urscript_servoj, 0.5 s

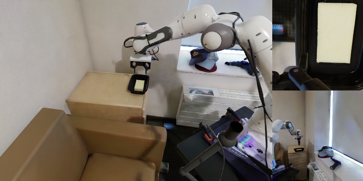R joints 20 52 -4 -71 5 123 50, 720 219 137, -1 0 -100, 62 79 0, 79. Camera -91 704 776, 66 -37 -65, -48 -88 0
servoj([0.3480, 0.9103, -0.0761, -1.2460, 0.0826, 2.1449, 0.8762])
rq_move(28)

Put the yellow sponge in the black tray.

servoj([0.3509, 0.9224, -0.0796, -1.2311, 0.0838, 2.1479, 0.8781])
